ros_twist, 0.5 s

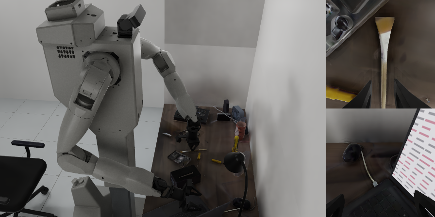R 452 -246 115, 94 -1 -35, -1 -100 0, 89. L 410 234 30, 0 0 -100, -25 97 0, 27. Base. Camera 379 -1239 1334, -8 82 -56, 99 10 0

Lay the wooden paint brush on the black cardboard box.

right_twist: {linear: {x: 0.000, y: 0.000, z: 0.000}, angular: {x: 0.00, y: 0.00, z: 0.00}}
right_gripper: {position: 0.089}
left_twist: {linear: {x: 0.003, y: 0.000, z: -0.025}, angular: {x: 0.00, y: 0.00, z: 0.00}}
left_gripper: {position: 0.029}
cmd_vel: {linear: {x: 0.000, y: 0.000}, angular: {z: 0.000}}
